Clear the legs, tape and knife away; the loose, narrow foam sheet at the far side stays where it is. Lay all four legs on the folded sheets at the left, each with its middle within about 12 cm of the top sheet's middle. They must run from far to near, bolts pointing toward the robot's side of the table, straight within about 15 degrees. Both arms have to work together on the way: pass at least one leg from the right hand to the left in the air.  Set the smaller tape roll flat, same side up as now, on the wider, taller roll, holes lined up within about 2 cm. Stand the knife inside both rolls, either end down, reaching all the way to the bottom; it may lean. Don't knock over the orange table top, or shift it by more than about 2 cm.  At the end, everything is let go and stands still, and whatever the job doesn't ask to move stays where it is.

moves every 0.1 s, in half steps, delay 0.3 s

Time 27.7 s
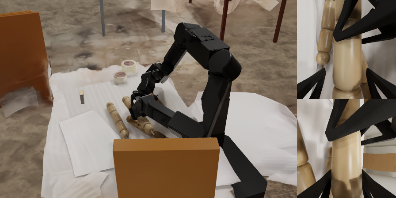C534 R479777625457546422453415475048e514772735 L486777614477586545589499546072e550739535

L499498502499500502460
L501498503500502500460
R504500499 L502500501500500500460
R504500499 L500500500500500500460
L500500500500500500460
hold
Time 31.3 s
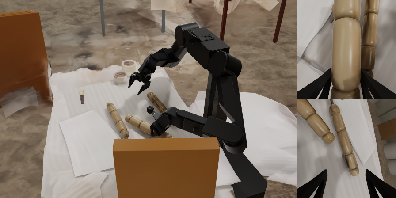C534 R477772669448560440423436503067e535759765 L506780586461586532562498579048e586731522

R488524576505522480500 L547494440496478499490
R486520576503522480500 L548494443498478499490
R486520576507522481500 L547492445497480501490
R486520574507520481500 L550498443499480497490
R488520574505520480500 L548496443498478499490
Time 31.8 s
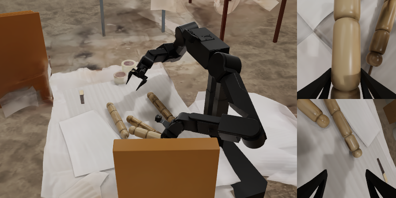C534 R473775685448569449415450519067e540752773 L517781570455586522542499591048e602719519

R485522577505522480500 L546496442496480499490
R486520576505522480500 L550496443497480497490
R485518577505522480500 L546496442498478499490
R486518576504520482500 L550500443497480497490
R488518576505522480500 L553504440498478495490
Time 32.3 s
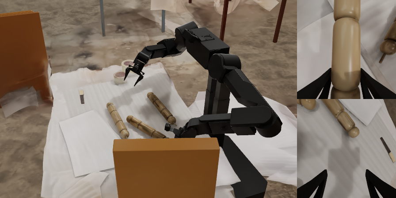C534 R469777700451577458413463534067e543745778 L528782556451586513523499597048e611702519

R489518579506524479500 L553508436498476495490
R486516576506520483500 L553510434494478494490
R486518576504520482500 L552514432496478494490
R487518578504522478500 L554516432498476495490
R488516576505522480500 L553516430495478496490
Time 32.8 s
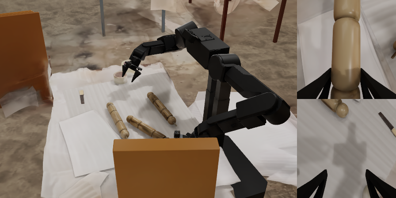C534 R465780715457584467416476549067e545739782 L537782544448585504503498600048e613688519

R485514577504522482500 L550526433493480495490
R491516573503522480500 L547534438496480494490
R489516573507520481500 L543536445498480495490
R493510550504512489500 L531524460497488497490
R493508542503510491500 L521526478497494497490
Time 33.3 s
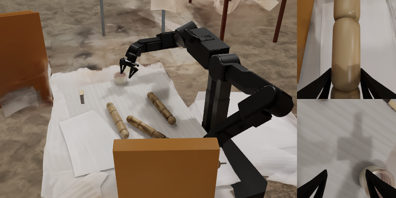C534 R462782730465590473423489563067e545734784 L547787531449586494485498599048e612682520

R497506539501512490500 L513530488
R494506540503510491500 L510534491501496498490
R496504535503508492500 L510528489
R496502530505508493500 L511520487
R497502527505506493500 L510518489
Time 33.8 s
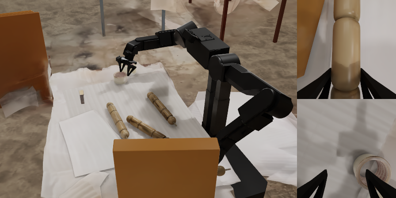C534 R460784740471593477430496571067e543731785 L552794525451587489477499597048e611684520

R496500522502504494500 L510518491
R498502523502504494500 L509518493
R496502522502506494500e491476507 L510516491498498499490
R497500520503504497500e491474507 L509512493
R500500517 L509508493
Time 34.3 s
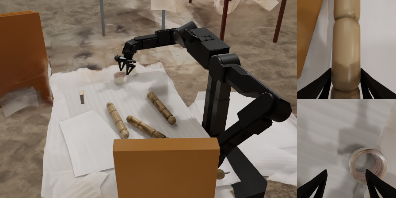C534 R459785745474594479434499575067e542729786 L552798523451587489475499597048e611689519

R505504510 L508504494
R507506509 L508502494
R506506508 L508502496
R507506509 L508502494
R507506509 L506500496
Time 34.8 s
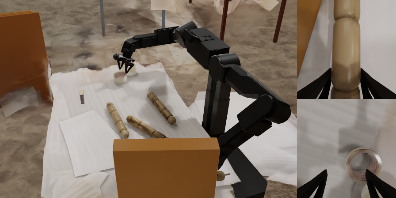C534 R457783746473594479435499576067e541727786 L552800523451586489475498597048e611691519

R506506508 L504500495
R501502504
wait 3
L500500500498500499514
L500500500498500499510
L499500502501500498510
